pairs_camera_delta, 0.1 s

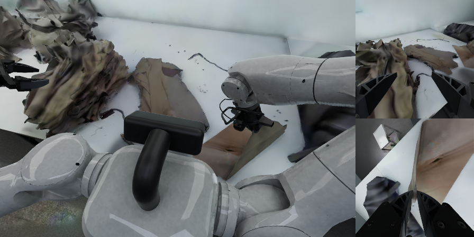R 295 39 641, 44 60 67, -63 -33 70, 10. L -478 -148 580, 55 -19 81, 74 56 -37, 90. Camera 718, 0 -57 -82

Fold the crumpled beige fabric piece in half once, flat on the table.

R: position x=-23 y=-13 z=+38 rotation rx=-3.7 ry=-0.2 rz=-3.6 grip=-10
